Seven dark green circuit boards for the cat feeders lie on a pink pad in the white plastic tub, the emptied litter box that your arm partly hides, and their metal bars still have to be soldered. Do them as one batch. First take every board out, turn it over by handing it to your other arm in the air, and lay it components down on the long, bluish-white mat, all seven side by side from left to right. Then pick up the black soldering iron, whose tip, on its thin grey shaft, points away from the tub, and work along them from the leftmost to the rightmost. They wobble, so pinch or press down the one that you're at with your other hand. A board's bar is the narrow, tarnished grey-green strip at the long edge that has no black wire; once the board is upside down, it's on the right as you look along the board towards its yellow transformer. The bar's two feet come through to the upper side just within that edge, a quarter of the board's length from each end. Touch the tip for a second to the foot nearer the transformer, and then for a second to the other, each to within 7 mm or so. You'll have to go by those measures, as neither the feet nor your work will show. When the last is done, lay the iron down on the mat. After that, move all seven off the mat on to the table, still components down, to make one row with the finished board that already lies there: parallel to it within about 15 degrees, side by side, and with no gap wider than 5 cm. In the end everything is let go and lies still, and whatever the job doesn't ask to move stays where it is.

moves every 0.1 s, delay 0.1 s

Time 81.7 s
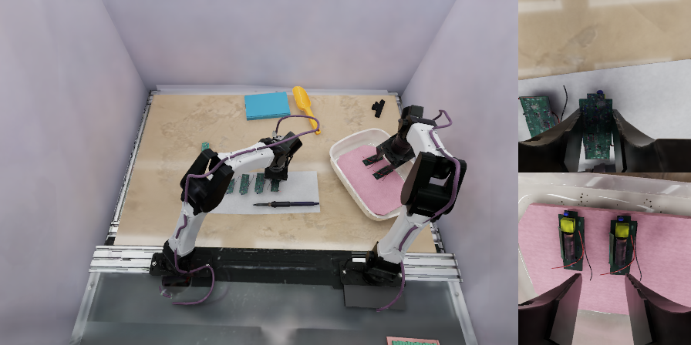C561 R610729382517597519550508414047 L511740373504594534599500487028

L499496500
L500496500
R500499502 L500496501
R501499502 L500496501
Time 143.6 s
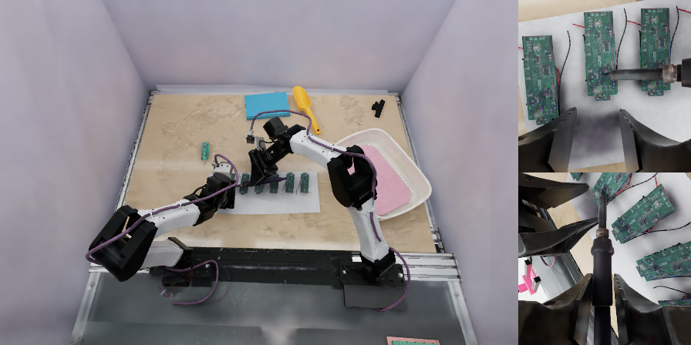C561 R488726362427564475550574545023 L465740356514573567598497483046

R493480506505499508490 L514476524511498491500
R494482503503499506490 L515476522511499492500
R496488501501499504490 L514477520510499492500
R498495500 L511479517509499494500
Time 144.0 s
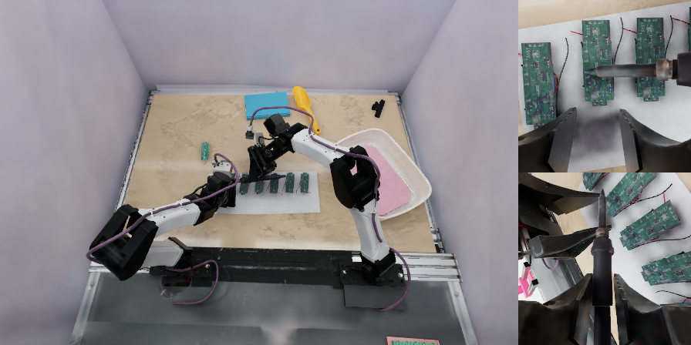C561 R486722364424561478545574549023 L467738358516569570598494483046

L507485512507499495500
L504491507504500497500
L501495503
L500498501
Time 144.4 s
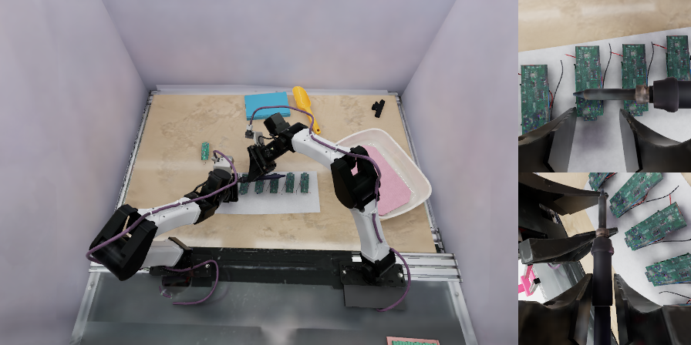C561 R486721364423560478544575549023 L469734361519565574598490483046

R500502501
R501504500
R501504499 L498502499
R502505498 L498502499
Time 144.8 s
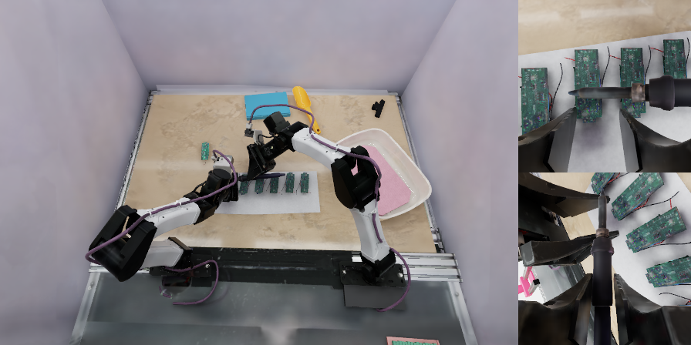C561 R485720365423560479544575550023 L470734362519564574598490484046

R501505498 L499502498
R501505499 L500501498
R501505499 L500502498
R501504499 L500502498
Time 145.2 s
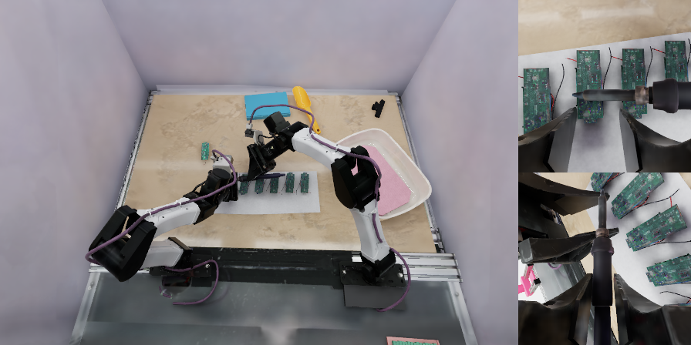C561 R486720364423560478544575549023 L469734362519564574598490484046

R500504500 L500502498
R500504500 L500502498
R500504500 L500502498
R500504500 L499502498
R500504500 L498508497498499503500
R500503500 L495514496496498505500
R500505498 L494519494494498506500
R501508496 L492523494493497507500
R501510495499501499490 L493518495495497506500
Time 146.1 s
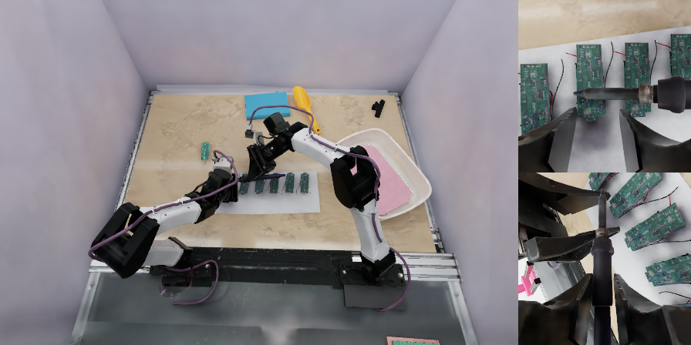C561 R486721364423560478545575549023 L469738361517568571598492484046

R501512494 L494514497496497505500
R500508496 L496507498498497503500
R499504498 L497505499499498502500
R498501499 L497505499499498502500
